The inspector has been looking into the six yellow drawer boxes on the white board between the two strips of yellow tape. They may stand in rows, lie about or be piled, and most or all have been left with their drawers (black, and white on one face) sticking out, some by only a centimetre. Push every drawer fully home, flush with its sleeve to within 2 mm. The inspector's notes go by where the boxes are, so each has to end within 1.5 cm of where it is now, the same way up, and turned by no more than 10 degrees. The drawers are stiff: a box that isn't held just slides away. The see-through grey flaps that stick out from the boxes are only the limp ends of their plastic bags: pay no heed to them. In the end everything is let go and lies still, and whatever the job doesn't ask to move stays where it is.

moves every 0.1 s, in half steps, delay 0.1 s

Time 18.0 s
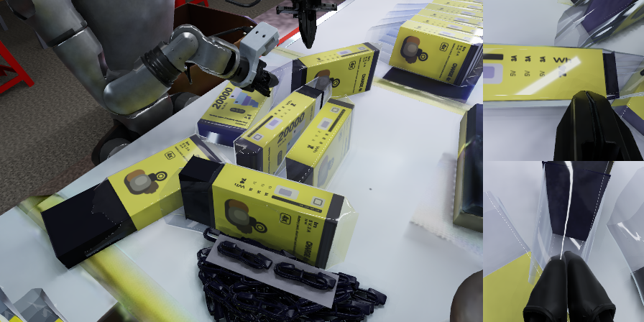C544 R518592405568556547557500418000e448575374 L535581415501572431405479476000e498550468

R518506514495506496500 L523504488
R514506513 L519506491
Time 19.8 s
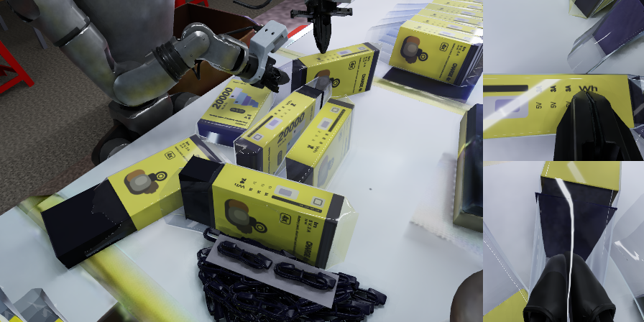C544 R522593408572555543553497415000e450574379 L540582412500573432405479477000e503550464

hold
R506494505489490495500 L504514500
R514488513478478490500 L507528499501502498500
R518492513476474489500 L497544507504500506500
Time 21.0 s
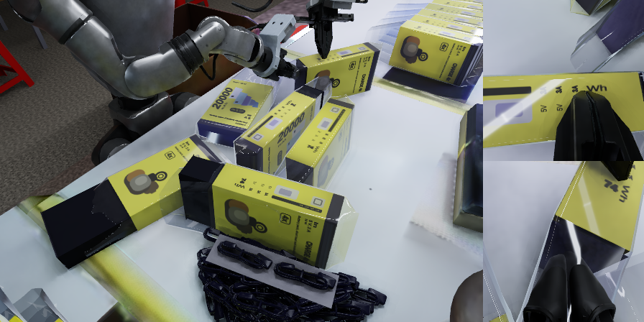C544 R528592411568558546566480428000e456569376 L541585412500573431404480480000e503551463

R518488504501500494500 L476548520512494518500
R520488505501500494500 L476550520512494518500
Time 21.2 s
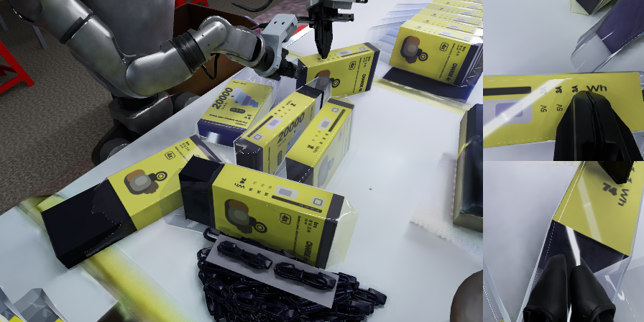C544 R529592411567558546566480428000e457569377 L541585412500573431404480479000e503551463

R523486504501500492500 L475550517512494518500
R520484505503502493500 L470550517512494518500
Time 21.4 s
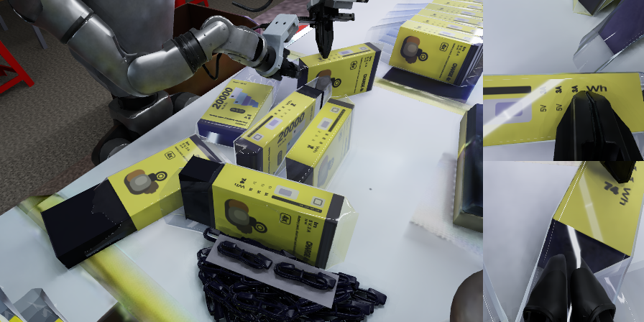C544 R530593411567558546567480428000e458568377 L542585412501573432404482479000e503551463

R516482503503502493500 L468550517511496520500
R514482502501502492500 L468550518510496522500
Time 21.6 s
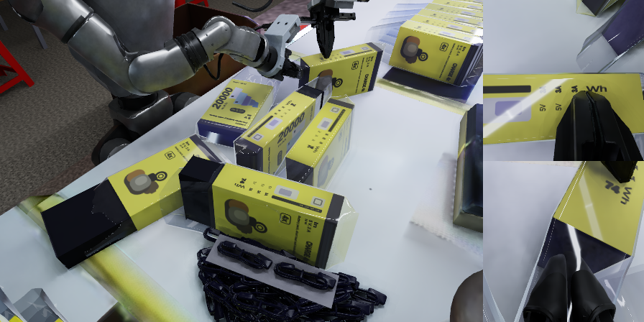C544 R530593412567558546566480428000e458568377 L542585412502573432404483478000e503551463

R513482501501500492500 L468550518510496522500
R513482501501500492500 L466548518510496522500
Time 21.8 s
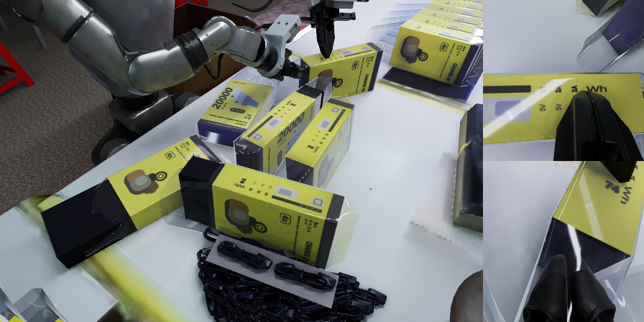C544 R530593412567558546566480428000e458568377 L542585412502573432404483478000e503551463

R512482503501500492500 L466548518510496522500
R512482503501500492500 L466550518510496522500
R513482501501500492500 L466550518512496523500
R513482501501500492500 L466550518512496523500
R497488497501500494500 L477522512506496516500
R483492490502502496500 L488494503500500509500
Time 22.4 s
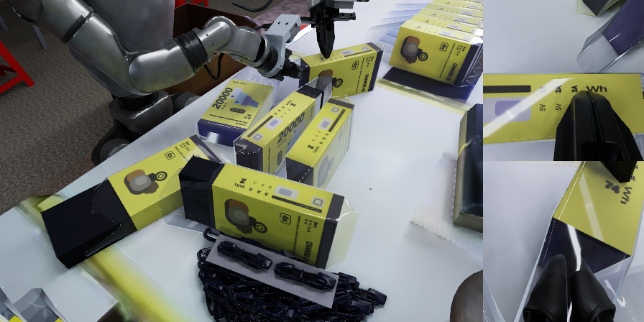C544 R530593411568557546566480428000e457569377 L542585412503574432404483478000e503551463

R473494488 L495476498498500505500
R468492464500502504500 L493476481495504502500
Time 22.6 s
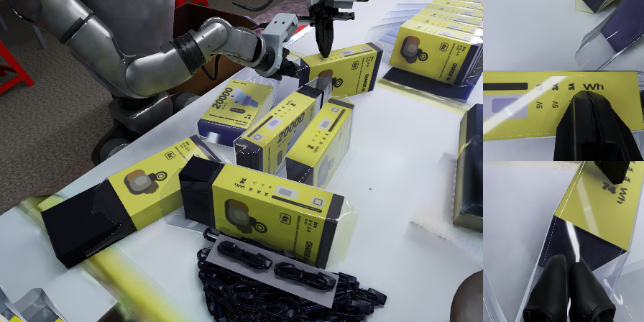C544 R527592411569556546566480427000e456570376 L541585413500575434405480477000e503550463

R465478445501502503500 L493474462493510497500
R475476454 L492482464495510498500
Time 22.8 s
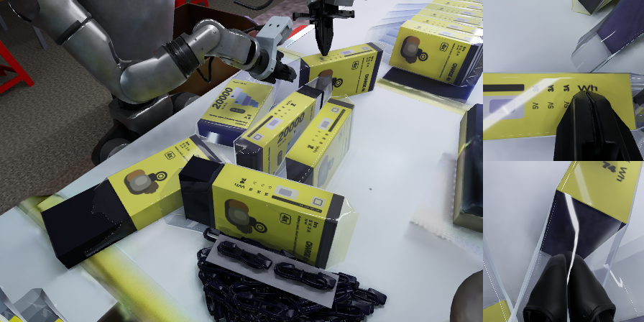C544 R524591406568558545566480427000e453571373 L541581410500573432404481480000e504550462

R483470451504504502500 L489506462498510499500
R489466440505506502500 L489520456498512499500
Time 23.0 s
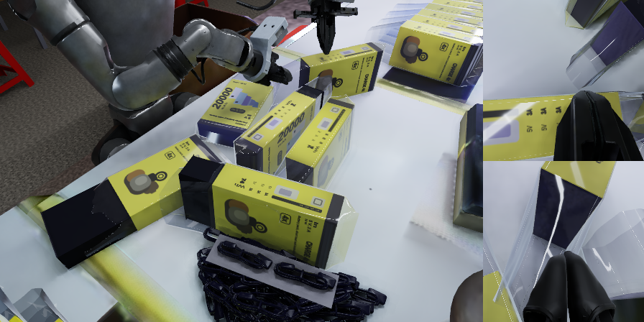C544 R522589403568558545565480427000e452571369 L540581406498573431403481483000e505550461

R493470442505506502500 L492520464499510497500
R497466444505504502500 L493526466499510497500
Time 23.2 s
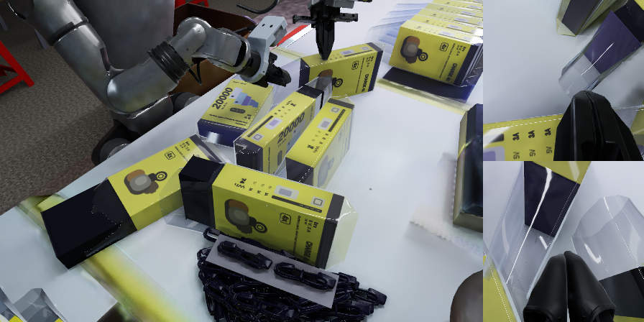C544 R522587397569558544564481425000e451571366 L539582402496572431402482487000e506551459

R499464434504504502500 L494530460499512497500
R500468441504504502500 L495524463497510497500
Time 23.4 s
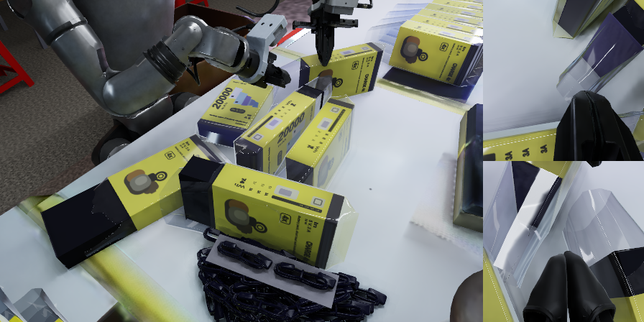C544 R521585391568559544564482425000e451570363 L539584399494571430402482491000e507553456

R501470444506504501500 L492524468499508497500
R501472444505504502500 L490524469499508497500
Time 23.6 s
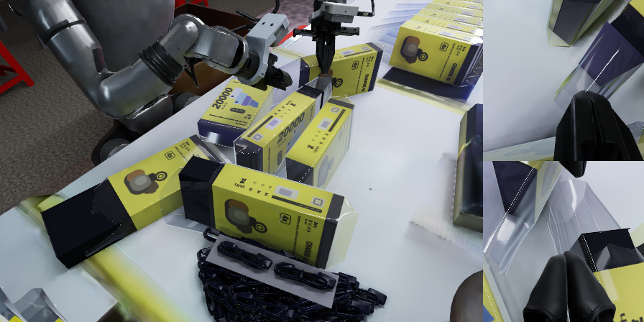C544 R521583388568558544563484424000e451568360 L538587396493571430402483493000e507554454

R502472442504506502500 L491522465497510497500
R504480458 L495516476499508497500
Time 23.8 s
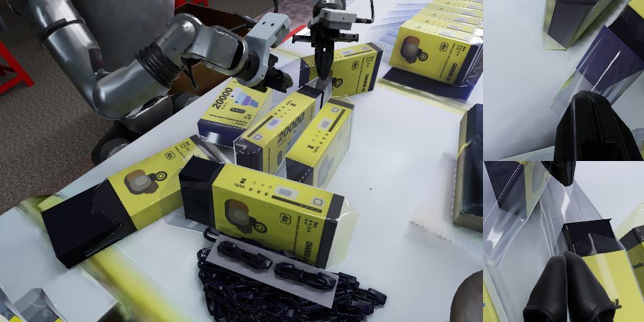C544 R521581382568559543562484423000e451567358 L537588393491571430401484496000e507555453

R504490462 L494514480499506497500
R506496463 L488510482499506497500
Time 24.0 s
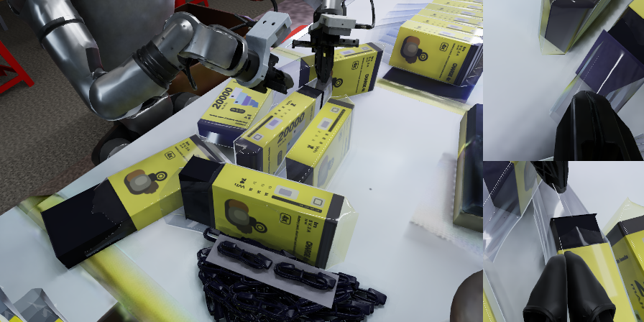C544 R521580381568559544562486423000e450566357 L537590392491571430401485498000e507556451

R506496463503504499500 L487510481498506499500
R506496468 L488506482498506499500
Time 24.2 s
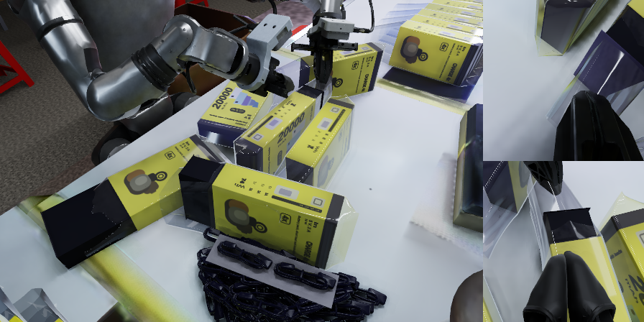C544 R521581378568559544562486423000e450566356 L536591391490571430401485499000e507557451

R506494472 L492504483
R504496476 L493504486498504499500
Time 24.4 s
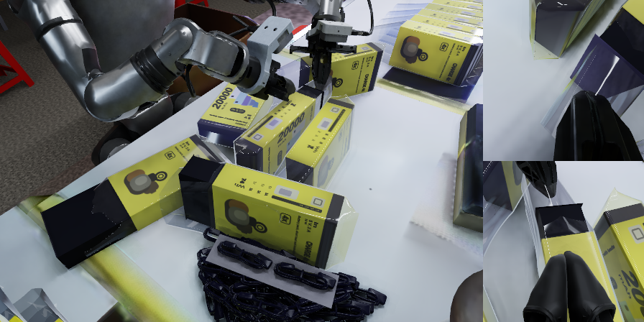C544 R521581377568558544562486423000e450566355 L535591389489571430401485500000e507557450

R504496476502504501500 L493504486
R504494476 L493504486496504498500
